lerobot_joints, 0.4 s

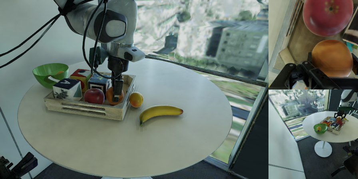R joints -8 28 3 -112 4 135 38, 595 -37 45, -9 9 -99, 70 72 0, 67. Camera 166 -416 398, 72 48 -50, 57 -82 3
{"j1.pos": -7.9, "j2.pos": 28.4, "j3.pos": 3.0, "j4.pos": -111.8, "j5.pos": 4.1, "j6.pos": 134.6, "j7.pos": 38.2, "grip.pos": 77}

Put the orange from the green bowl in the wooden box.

{"j1.pos": -7.9, "j2.pos": 29.3, "j3.pos": 3.0, "j4.pos": -111.1, "j5.pos": 4.0, "j6.pos": 135.0, "j7.pos": 38.0, "grip.pos": 31}
